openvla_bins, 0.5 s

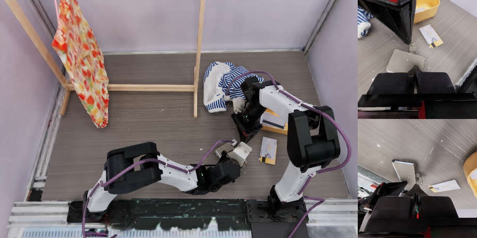R 237 82 977, -22 58 78, 86 -27 44, 0. L 209 157 964, 63 -36 69, 73 57 -37, 0. Camera 960, -3 -50 -87

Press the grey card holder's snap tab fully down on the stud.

140 133 149 127 128 128 0 128 128 128 128 128 128 0
